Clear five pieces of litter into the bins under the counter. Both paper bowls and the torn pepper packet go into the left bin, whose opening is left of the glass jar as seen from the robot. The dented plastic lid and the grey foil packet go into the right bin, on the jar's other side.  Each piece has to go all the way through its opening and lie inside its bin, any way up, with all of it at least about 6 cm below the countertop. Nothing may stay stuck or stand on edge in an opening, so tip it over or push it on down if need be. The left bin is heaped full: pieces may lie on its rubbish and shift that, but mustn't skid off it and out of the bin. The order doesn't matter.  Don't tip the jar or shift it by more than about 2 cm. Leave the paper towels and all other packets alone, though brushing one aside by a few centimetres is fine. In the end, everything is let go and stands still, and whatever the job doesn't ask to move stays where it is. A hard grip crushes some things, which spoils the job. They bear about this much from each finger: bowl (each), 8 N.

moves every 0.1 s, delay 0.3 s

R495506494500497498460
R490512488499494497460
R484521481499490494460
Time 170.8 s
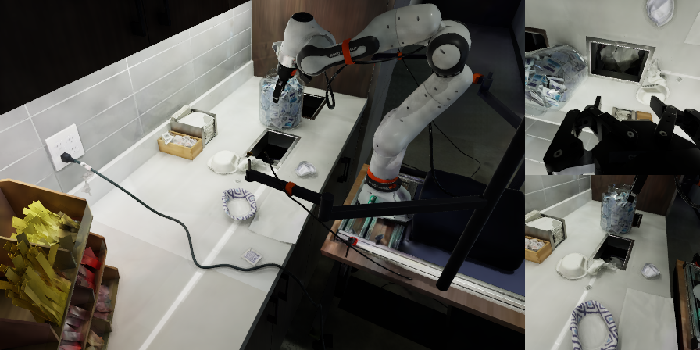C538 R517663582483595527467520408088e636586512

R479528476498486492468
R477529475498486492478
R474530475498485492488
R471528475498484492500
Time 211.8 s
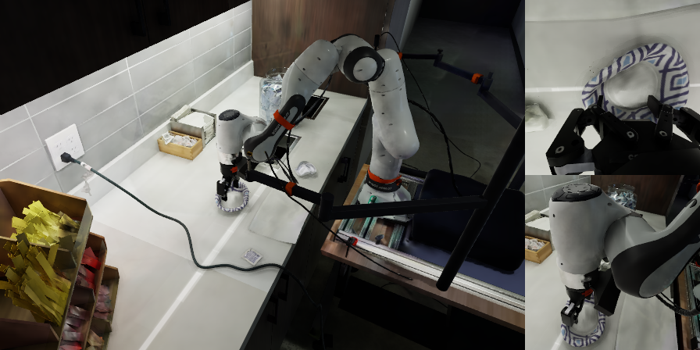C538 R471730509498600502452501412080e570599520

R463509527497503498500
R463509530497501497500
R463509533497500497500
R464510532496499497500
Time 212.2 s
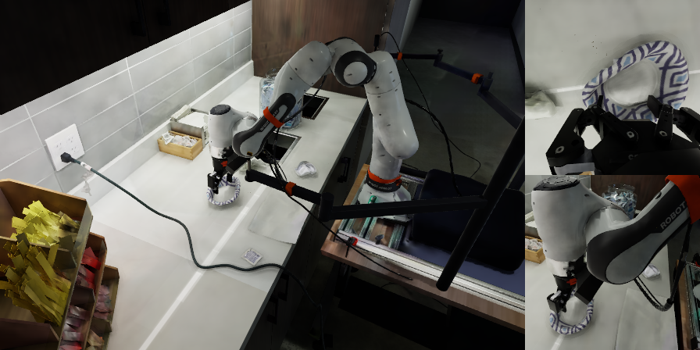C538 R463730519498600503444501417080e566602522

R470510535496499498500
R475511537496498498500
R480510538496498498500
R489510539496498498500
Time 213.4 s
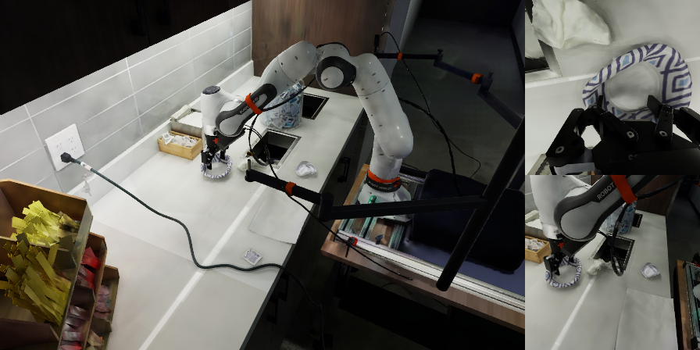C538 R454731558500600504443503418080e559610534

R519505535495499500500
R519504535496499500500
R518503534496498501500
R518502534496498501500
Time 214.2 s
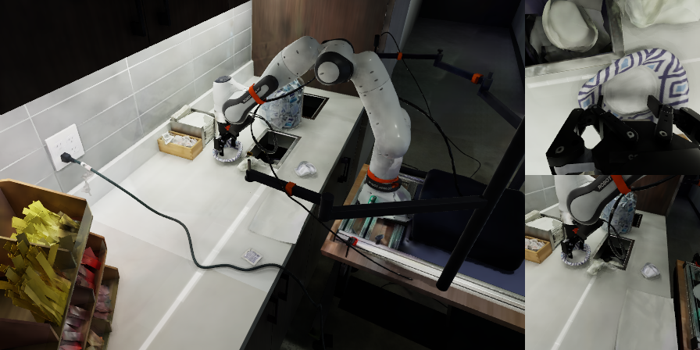C538 R464732583502600503443504418080e561610543

R516503519496498502500
R521503514496498502500
R526502511497498502500
R536502504497498502500
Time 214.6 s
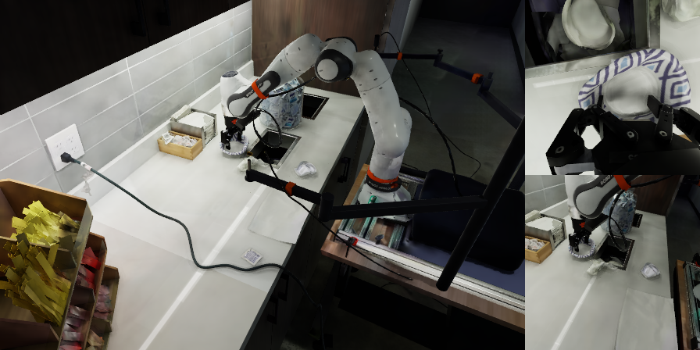C538 R471732597502600503443504418080e564609547

R543501499497499502500
R547500488497496502500
R548499480497494503500
R548499474497492503500
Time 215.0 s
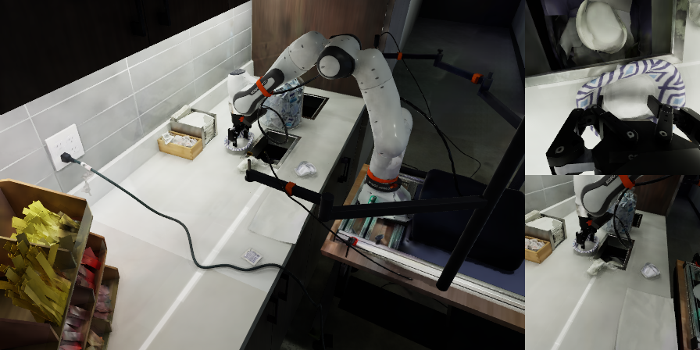C538 R479732602503600503443504418080e567607548

R549499472497491502500
R549498471497490502500
R548497472498489502500
R535476479498491503500
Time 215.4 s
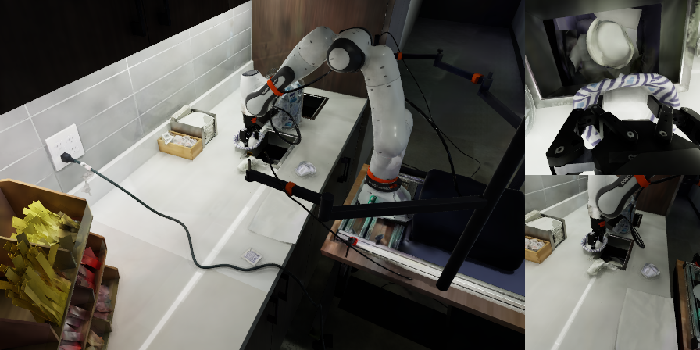C538 R492733599502600502447503415080e574600546

R523457485498493503500
R510448493499495503500
R503449496499496502500
R502466497498497501500
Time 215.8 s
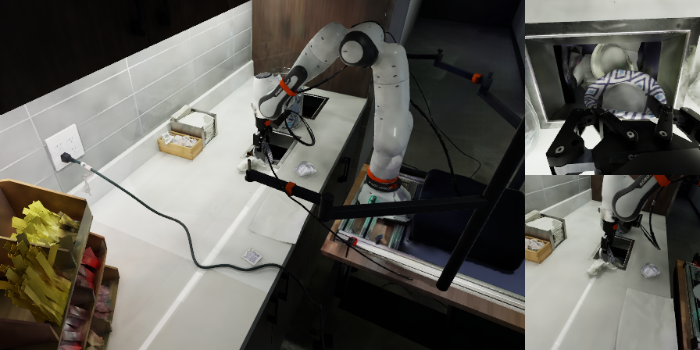C538 R505731593502600501454502411080e583594542

R502483497498497500500
R502496498498497499500
R501502498498498499500
R500503498
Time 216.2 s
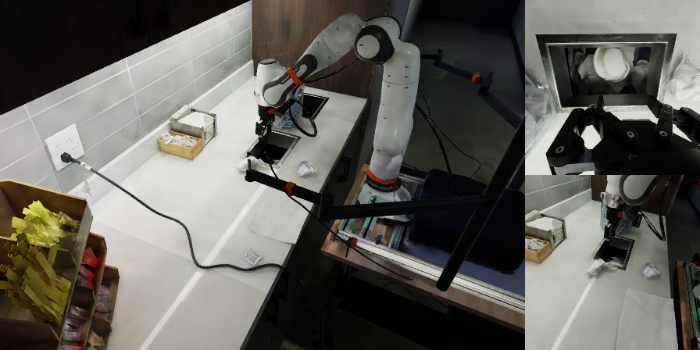C538 R506717592499600502455501411080e592589538

R500502499
R499502500
R498502500
R497501500
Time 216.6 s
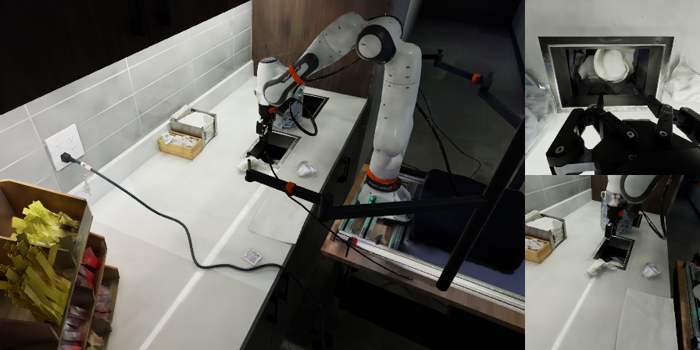C538 R506716591500600501456501410080e593589537

R497501500
R496501500
R496501500
R497500501
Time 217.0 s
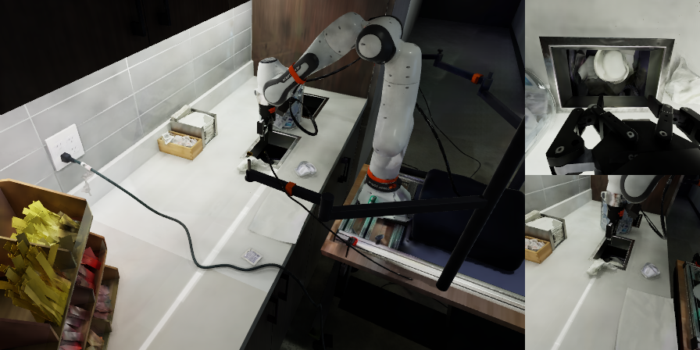C538 R507717591501600501457501410080e593589538

R497500501
R498500501
hold
hold
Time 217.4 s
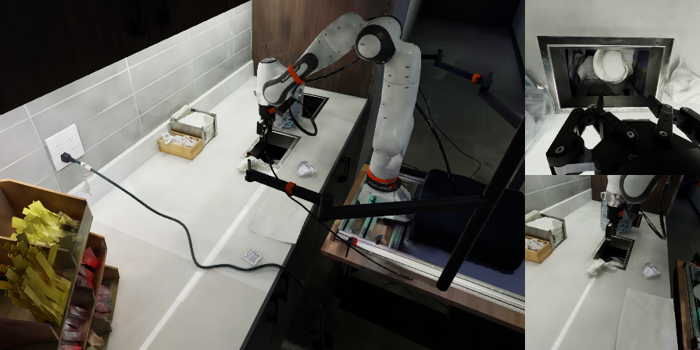C538 R507717591500600500457500410080e593589538

hold
hold
hold
R500499489499503500500
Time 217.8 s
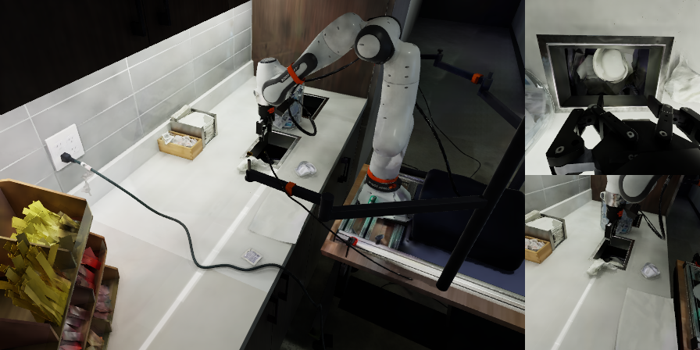C538 R506717591500600500457500410080e592589538

R499498479498506499500
R498497465498511499500
R498496455497515499500
R500495448497517499500
R504494460498513499500
R507493460498513499500
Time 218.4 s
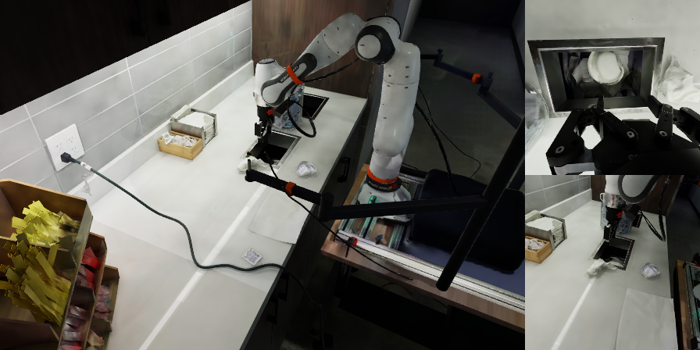C538 R505717586501600497452498412080e592589537

R508493458498515499500
R508493452498517499500
R509494461499513500500
R509494459498514500500
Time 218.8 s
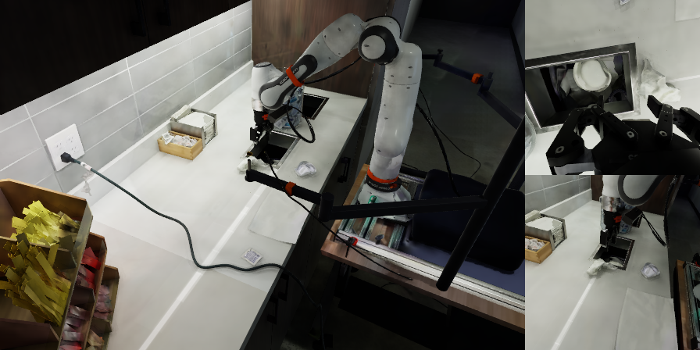C538 R502717574502600493442496419080e593588535

R509494457498515499500
R508494452497517499500
R508494462499514499500
R509494461499514499500
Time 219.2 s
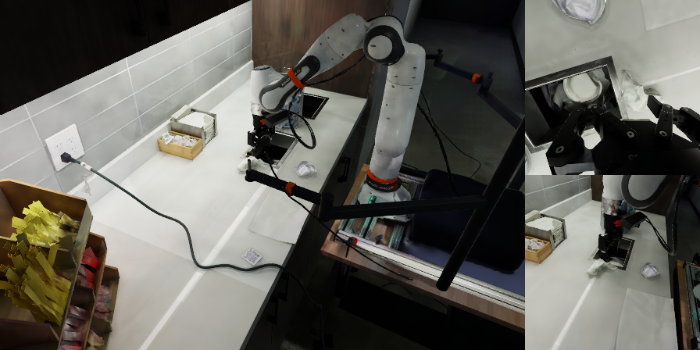C538 R502716562502599490432494427080e594587532

R509494459498516499500
R509494453497518499500
R509495463498514499500
R509495462499514499500
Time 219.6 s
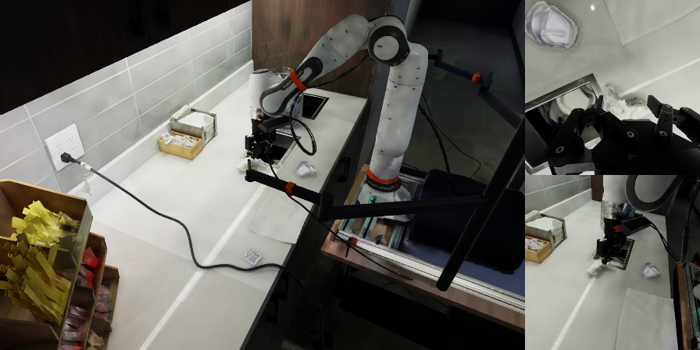C538 R501716550502599486423493437080e596587530

R509495461499516499500
R508495455498518499500
R509495465499514500500
R508495464499514500500
